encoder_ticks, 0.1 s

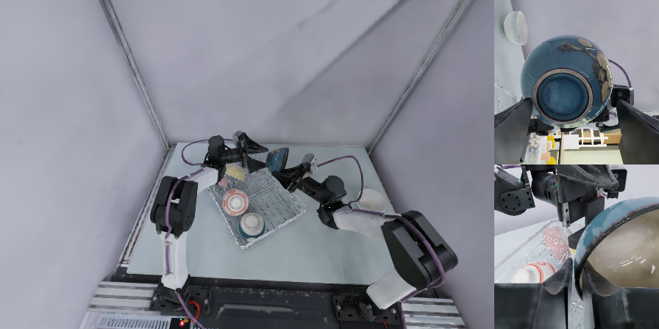R joints 28 98 46 65 -31 9, 379 -12 247, 51 84 20, 86 -52 -3, 7. L joints -13 120 81 40 63 -91, 448 33 255, 25 -97 3, 0 3 100, 83. Camera -83 70 830, 65 3 -76, 4 -100 -1
2361,3161,2569,2784,1696,2149,7,1904,3416,2972,2501,2763,1008,83

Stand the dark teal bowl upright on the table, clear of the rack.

2329,3073,2509,2700,1693,2152,0,1900,3366,2944,2390,2681,1166,83
